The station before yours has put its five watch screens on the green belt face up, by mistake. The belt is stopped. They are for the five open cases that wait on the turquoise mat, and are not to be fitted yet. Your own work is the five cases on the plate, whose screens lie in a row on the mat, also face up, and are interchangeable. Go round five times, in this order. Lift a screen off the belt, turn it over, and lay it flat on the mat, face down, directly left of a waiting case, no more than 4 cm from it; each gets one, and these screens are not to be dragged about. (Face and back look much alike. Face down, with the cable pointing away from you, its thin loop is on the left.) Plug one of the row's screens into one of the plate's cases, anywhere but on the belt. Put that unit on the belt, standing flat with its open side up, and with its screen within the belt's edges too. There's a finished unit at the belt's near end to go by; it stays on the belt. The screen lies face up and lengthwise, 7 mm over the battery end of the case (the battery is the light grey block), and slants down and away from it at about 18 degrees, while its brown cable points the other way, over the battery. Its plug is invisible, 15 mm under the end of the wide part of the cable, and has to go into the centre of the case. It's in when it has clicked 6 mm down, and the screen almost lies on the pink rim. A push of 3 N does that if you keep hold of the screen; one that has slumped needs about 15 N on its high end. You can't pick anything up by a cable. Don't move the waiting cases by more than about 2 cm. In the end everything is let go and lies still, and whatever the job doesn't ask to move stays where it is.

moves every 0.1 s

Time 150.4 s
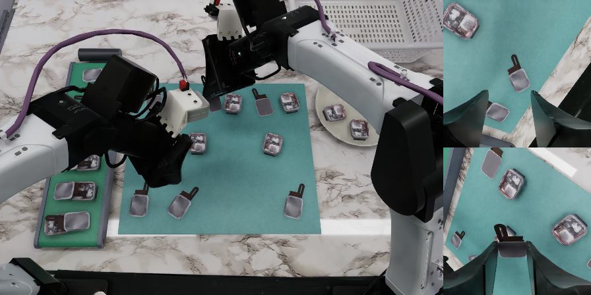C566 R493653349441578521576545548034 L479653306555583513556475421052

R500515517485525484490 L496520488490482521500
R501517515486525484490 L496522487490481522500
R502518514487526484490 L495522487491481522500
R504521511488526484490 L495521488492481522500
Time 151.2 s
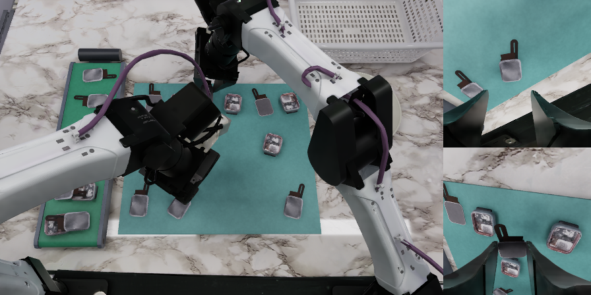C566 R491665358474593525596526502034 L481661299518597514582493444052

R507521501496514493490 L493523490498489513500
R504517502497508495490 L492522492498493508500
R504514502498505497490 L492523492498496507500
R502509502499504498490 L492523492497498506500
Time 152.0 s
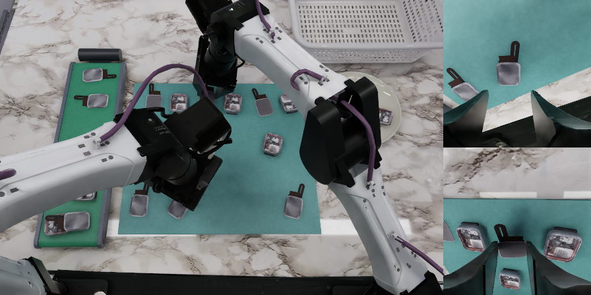C566 R492671358481595524597521493034 L481665297512598515587497450052

R502515500 L492524494497500505500
R501509502 L492521494497500505500
R500505503 L492518494497500505500
R501505502 L491517494497500505500
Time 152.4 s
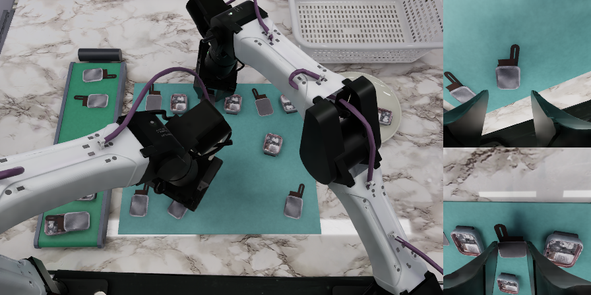C566 R492673358481595524598521493034 L482667298513598516587497450052

R501505501 L491517493497500506500
R501505501 L491517493497500506500
R502504501 L491515493497500505500
R501503501 L494509496499500503500
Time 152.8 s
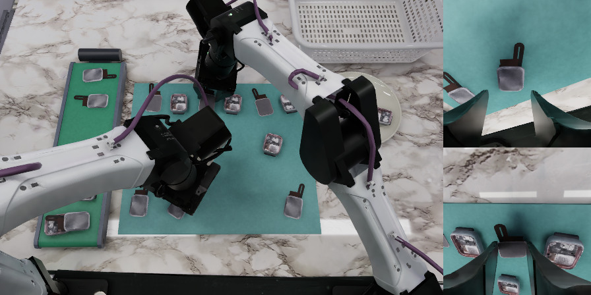C566 R492673358481595524597521492034 L479671296508599513587499450052

R501503500 L498502499
R501503500
R501502500 L501498501
R501502500
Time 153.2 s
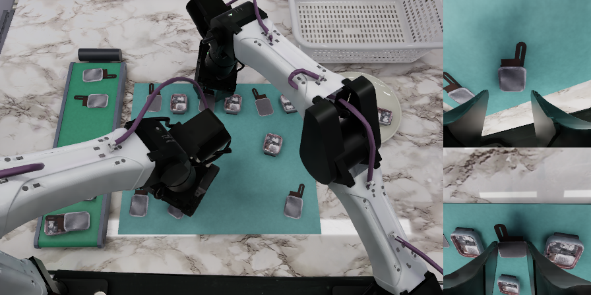C566 R492673358482595524597521492034 L479671296507599513587500450052

R501502500
R501502500
R501502500
R501502500
R501502500
R501502500
R501502500
R501500500
R501497500
R501497500500500499514
R501497500500500499512
R501497500500500499510
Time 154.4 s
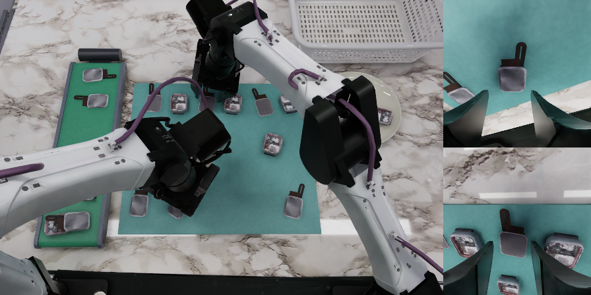C566 R492674358482595524597521491045 L479671296508599513587500450052

R501497500
R500497500
R500497500
R500492500
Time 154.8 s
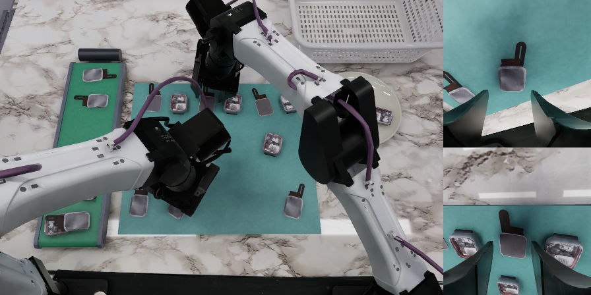C566 R492674358483595524598520491045 L479671296508599514587500450052

R500488499
R500485499
R500485499
R501481498501499501500
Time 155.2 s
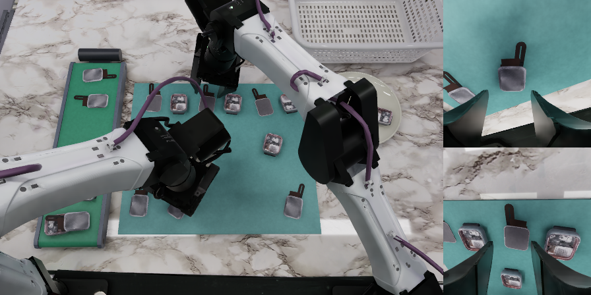C566 R492669359482595525597521491045 L479671296508599514587500450052

R501478498502499502500
R508468496503500501500
R513455496505500500500
R514453496506500499500
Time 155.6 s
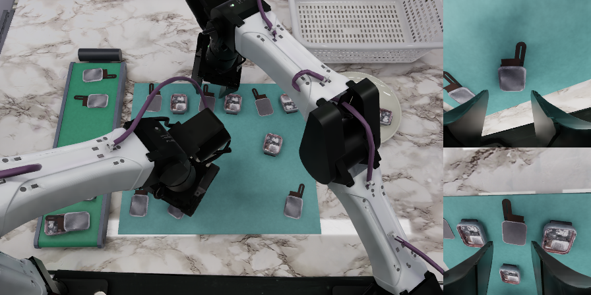C566 R493667357483596525598519491045 L479671296508599514587500450052

R526454496506500498500
R538463495504500497500
R549474493501500494500
R539478499503500496500
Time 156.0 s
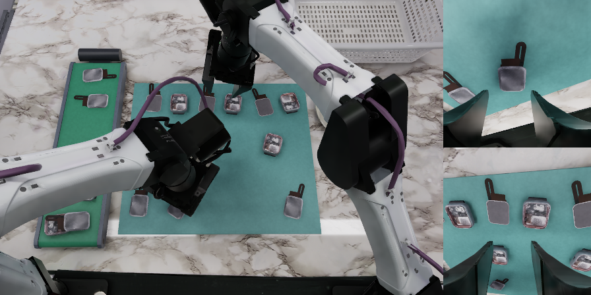C566 R502661353488596524598515490045 L479671296508599514587500450052

R541481502505500497510
R542484498506499498510
R546484496507498498508
R534479501509498500500
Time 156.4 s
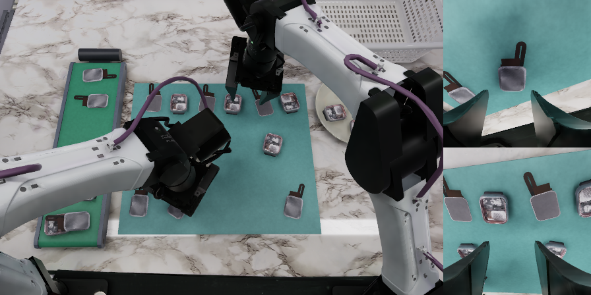C566 R515662350494598521599509488054 L479671296508599514587500450052

R533478506511498501500
R537481506511498500500
R545486500509498498500
R536485501508498499500
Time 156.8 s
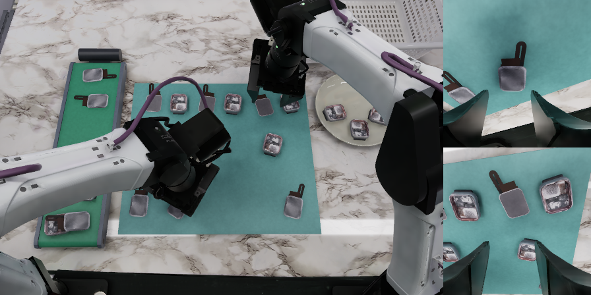C566 R526661348496597524599507488055 L479671296508599514587500450052

R537484503509498499500
R538485502510497499500
R544489498509497498500
R535487499508497498500
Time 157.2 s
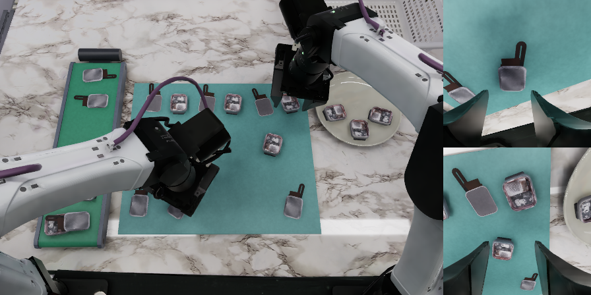C566 R537661345499596526599505488055 L479671296508599514587500450052

R537486503509498498500 L502506500
R539488502509498498500 L503511501
R545491496508497497500 L503516501
R536490497507497498500 L503517501
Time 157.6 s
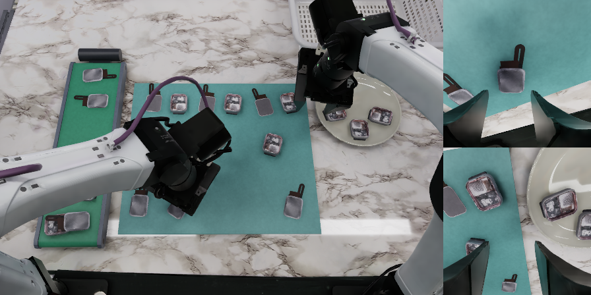C566 R549661343501596528599502487055 L480671297509599515587500450052

R538489500508498497500 L501516499
R539490500509497497500 L500514498
R544492496508497496500 L499512498
R535491497507497497500 L499511497
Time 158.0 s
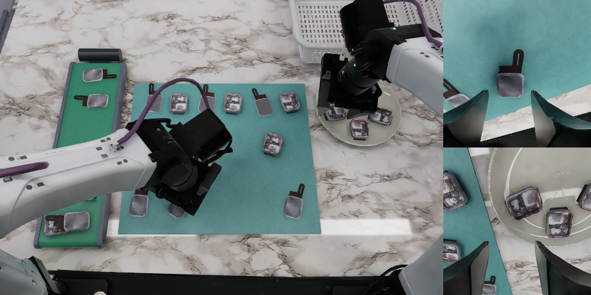C566 R560662341504595530599500487055 L481672297509598515587499450052

R535491500507497498500 L498511497
R530494501507496499500 L498510497
R529497498506496500500 L499506498
R525497498505496501500 L500502500
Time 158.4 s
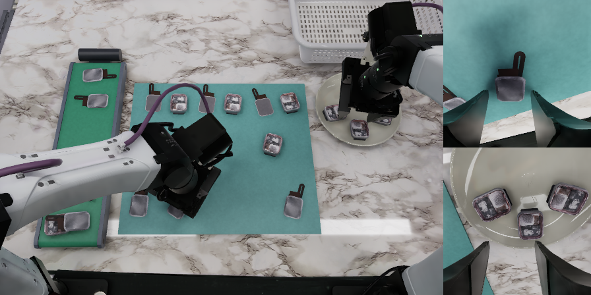C566 R570663340507595531599498486055 L480675296508599513587500450052

R521495500506496501500
R512496501506496501500 L500501500
R506498501506496501500 L500502500
R502500502505496502500 L499503500
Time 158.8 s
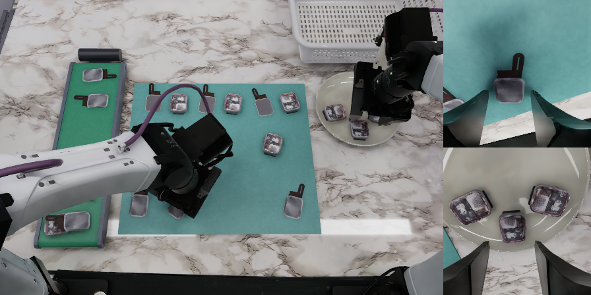C566 R575664339508594532599497486055 L480675296508599514587500450052

R502500502505497502500 L499504500
R502501503505497502500 L499504500
R503503502505497502500 L499505500
R503502502504497502500 L500503500
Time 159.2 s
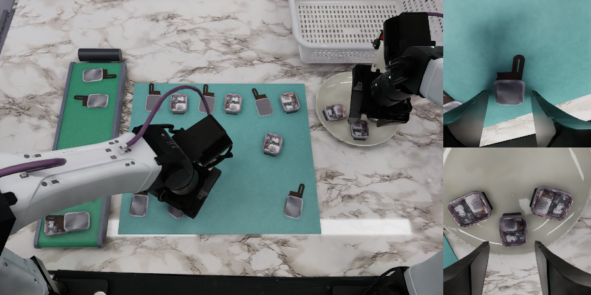C566 R575666339507594533599497487055 L480676296508599514587500450052

R502499502504498502500 L500503500
R501497503504498502500 L500503500
R500497502504498502500 L500503500
R500497502504498502500 L500503500
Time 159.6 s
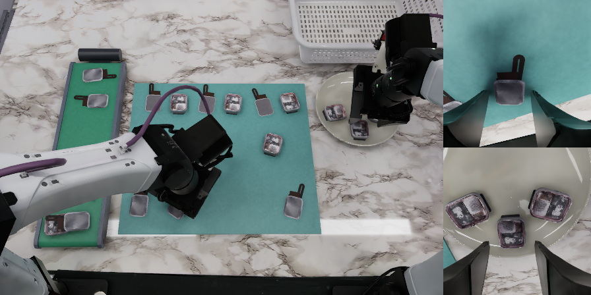C566 R576667339507594534599498488055 L480676296508599514587500450052

R500497501503498501500 L500503500
R500496501503498501500 L500503500
R500494502503498501500 L500503500
R500494502503499501500 L500503500
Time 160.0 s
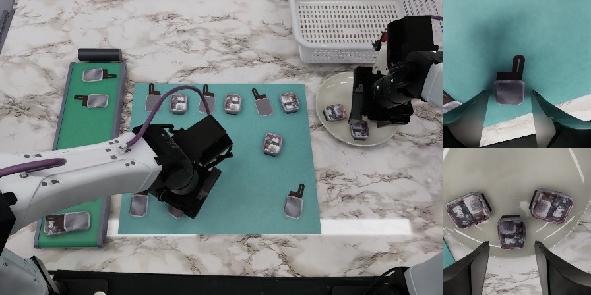C566 R576666339505593535599499489055 L480676296508599514587500450052

R500496501 L500503500
L500502500
L499503500
R500502499 L500503500
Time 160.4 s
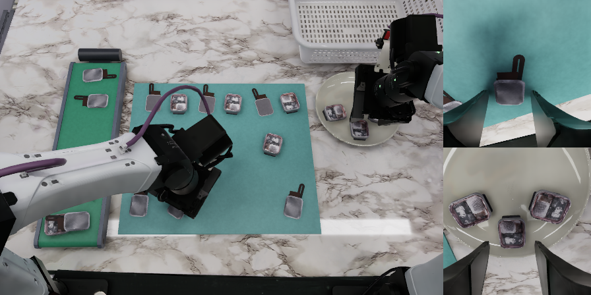C566 R576666339505593537599499489055 L480676296508599514587500450052

L500503500
L500503500
R499508499499498500500 L500503500
R499513498500497501500 L500502500
R499516498500496501500 L500502500
R499516499500497501500 L500503500
R500512503 L500503500
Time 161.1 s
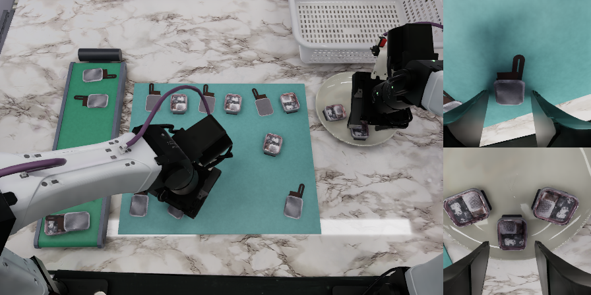C566 R575669338503593537600500492055 L480676296508599514587500450052

R500511505 L499503500
R501513503 L500503500
R501515502 L499503500
R501517501 L500503500
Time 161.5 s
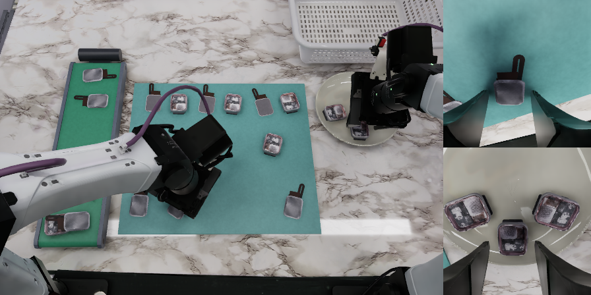C566 R575670339502592539600500493055 L480676296508599514587500450052

R501516501 L499503500
R501514500 L500503500
R501511500 L500503500
R501510500 L500502500
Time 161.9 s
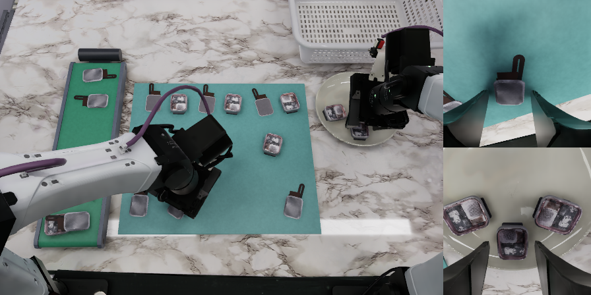C566 R575671339502592539600500493055 L480676296508599514587500450052

R501510499 L499503500
R501510499 L499503500
R500509499 L500503500
R500505499 L500503500
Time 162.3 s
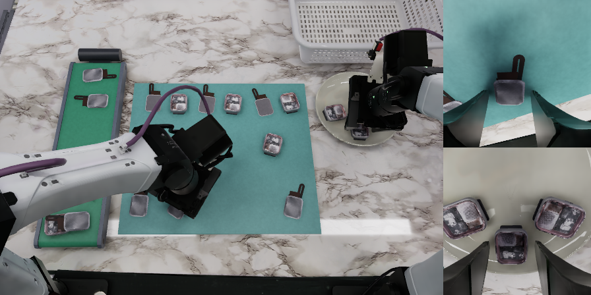C566 R576674339502593537600500493055 L480676296508599514587500450052

L500502500
L500502500
L499503500
L500503500499500501473
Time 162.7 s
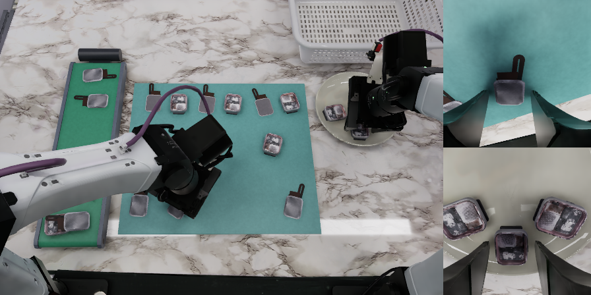C566 R575674339502593537600500493055 L480676296508599514587500450049

L500503500499500501473
L499502500500500501480
L499502500500500501492
L499503500500500501492
L499502500500500501492
L498493500
L498484500
L495468502500504500490
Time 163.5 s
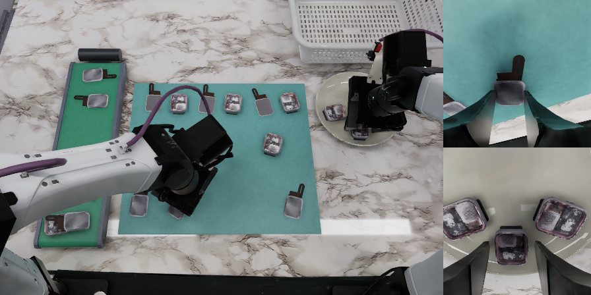C566 R575674339502593537600500493055 L480676296508599513587500450034

L491451504500510500490
L482448513502512498490
L473451521503514496490
L461461524502514497490
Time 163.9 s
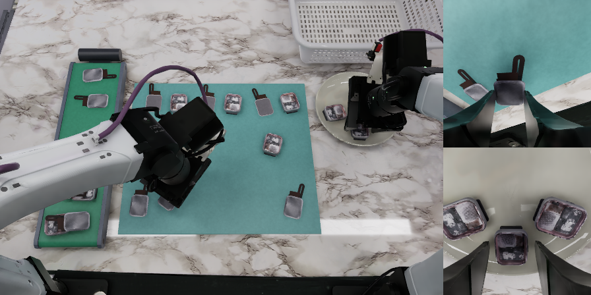C566 R575674339502593537600500493055 L475666300509599514583500444034

L467473517500512499490
L469479515500514499490
L469480516501515497490
L464479521502516496490
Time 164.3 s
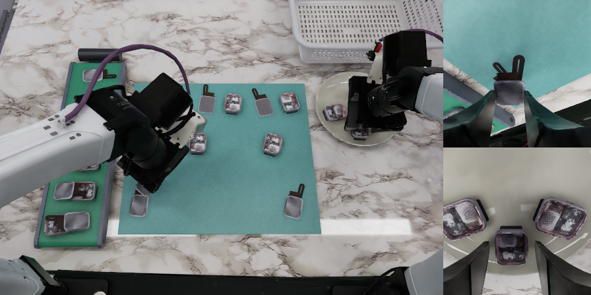C566 R575674339502593537600500493055 L465664305510599513578500437034

L469480518502513496490
L469482516502514496490
L468483515501516496490
L463482518501516496490
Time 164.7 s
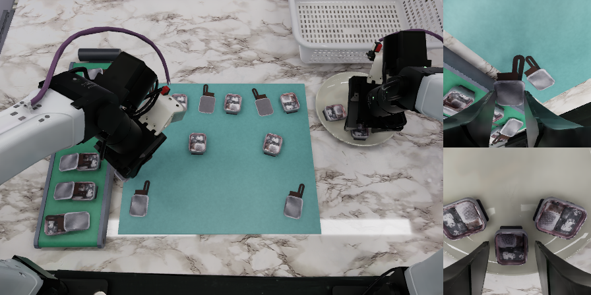C566 R575674339502593537600500493055 L455663311512599512572499431034

L470482516502513496490
L472480517503515496490
L473478520504516495490
L467477525504517494490
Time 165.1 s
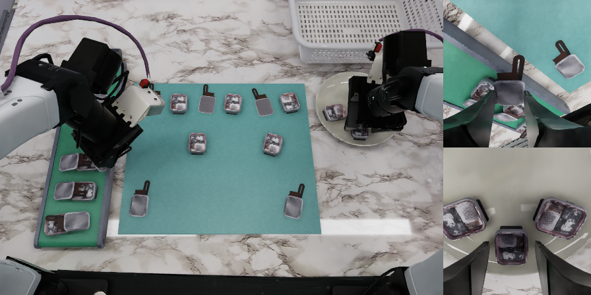C566 R575674339502593537600500493055 L444661316514598511566499425034

L472480521504513495490
L473483519503515496490
L473485518502516496490
L467483522502516495490
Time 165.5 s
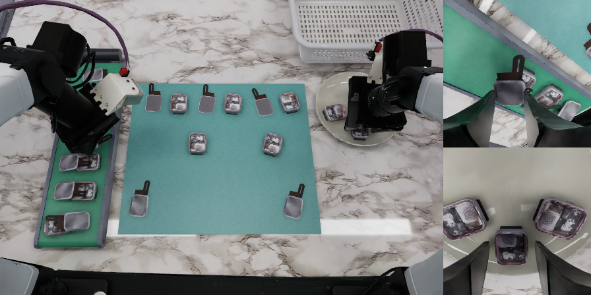C566 R575674339502593537600500493055 L434659323516598511559499419034

L472483520503513495490
L475484518502511496490
L479484515502509496490
L479484515501507496490
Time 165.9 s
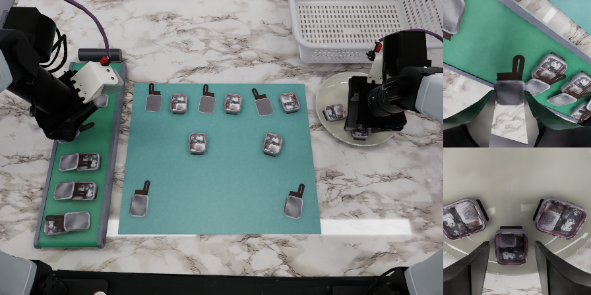C566 R575674339502593537600500493055 L426658329518598511554500416034

L478485514501505496490
L483485510501504496490
L488486508501504496490
L491486506501504496490
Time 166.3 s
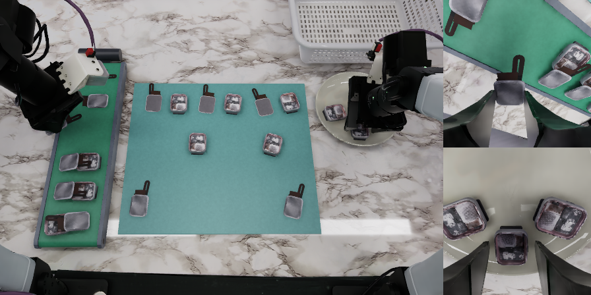C566 R575674339502593537600500493055 L420657332518598511553500415034

L492486506501503496490
L493486506502503496490
L493486506502502496490
L493486506502502496490
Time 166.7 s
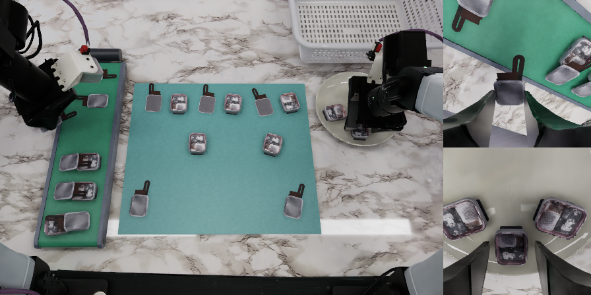C566 R575674339502593537600500493055 L417657334518598511552500415034

L493486506501502496490
L496487505501502496490
L498487503501502496490
L500487501501502496490
